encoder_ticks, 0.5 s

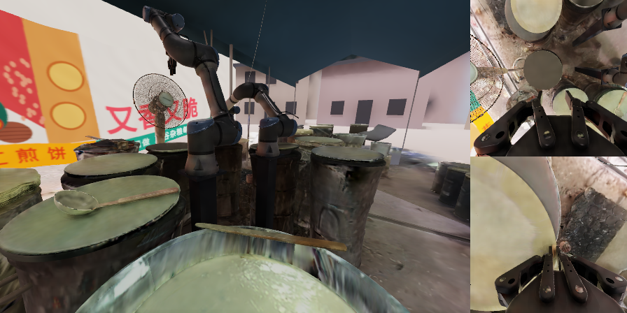R joints -106 -141 -60 -69 90 -57, 729 -595 54, 0 0 -100, 65 -76 0, 10. L joints -94 -118 -23 -130 90 95, 588 71 555, 0 1 -100, -98 17 0, 52. Camera -667 684 288, 70 -68 -23, -69 -72 0
843,441,1367,1262,3073,1398,10,973,709,1788,574,3074,3124,52

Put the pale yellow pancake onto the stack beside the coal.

856,532,1352,1185,3073,1410,0,973,709,1788,574,3074,3124,52
